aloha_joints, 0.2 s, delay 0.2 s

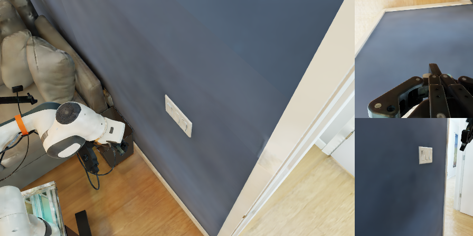R joints 4 -35 7 -136 3 123 -2, 453 96 424, 36 3 -93, -20 98 -4, 0. Camera 449 -453 1515, 18 47 -87, 94 -35 0
[0.068, -0.602, 0.131, -2.375, 0.052, 2.148, -0.037, 0.00]

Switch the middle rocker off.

[0.130, -0.497, 0.032, -2.314, 0.139, 2.318, -0.237, 0.00]
